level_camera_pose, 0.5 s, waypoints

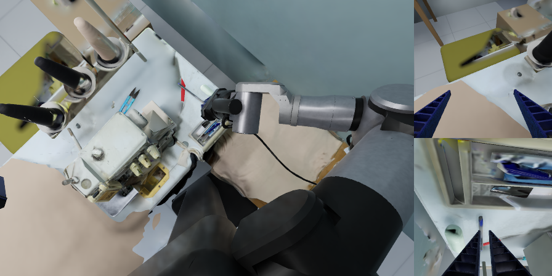R 4 700 162, -31 93 21, -59 -1 -81, 16. L -585 497 -108, -32 60 73, 93 3 38, 103. Camera 727, 2 100 4, 100 -2 0
R501675291469593521441499419016 L354624223468560573593503538103

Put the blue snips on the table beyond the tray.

R451670301473594478468469410016
